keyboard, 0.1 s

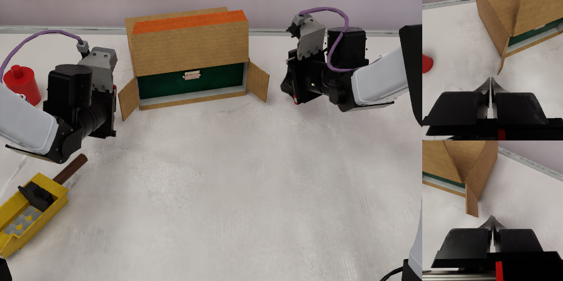R 160 646 747, -50 43 75, 83 0 56, 0. L -194 653 659, 18 46 87, 98 1 -20, 0. Camera 699, 1 74 67, 100 -1 0

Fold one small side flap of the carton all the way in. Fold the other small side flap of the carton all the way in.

R> a7 r4 s1 i1 L> d4 w2 q1
